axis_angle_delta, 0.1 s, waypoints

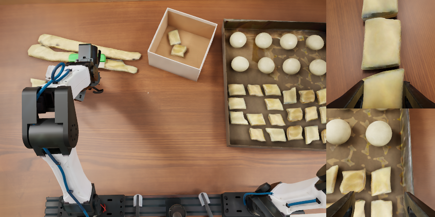R 315 -527 125, 64 -1 -77, -2 -100 0, 51. L 392 358 15, 11 63 -77, 98 -19 -2, 37. Camera 38 27 919, 29 0 -96, -2 -100 -1

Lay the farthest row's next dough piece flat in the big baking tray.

right position: 0.1 0.1 -0.1; rotation: 0.61 0.66 -0.44 0.2; gripper: 5.3
left position: 0.0 -0.3 0.5; rotation: -0.74 0.64 -0.20 1.4; gripper: 3.5
